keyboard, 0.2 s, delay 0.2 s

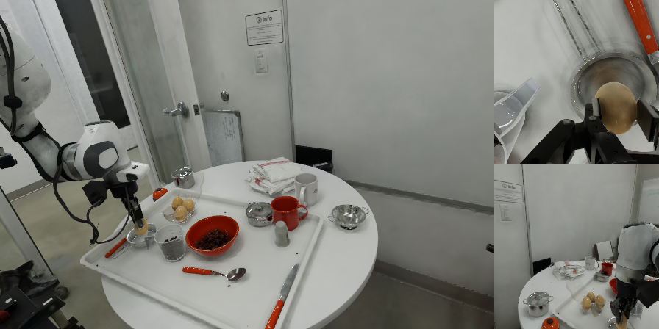R -428 507 718, 2 100 -1, -64 2 77, 37. Camera 585, -6 43 90, 99 13 0

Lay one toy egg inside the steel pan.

> d1 f4 s1 x37
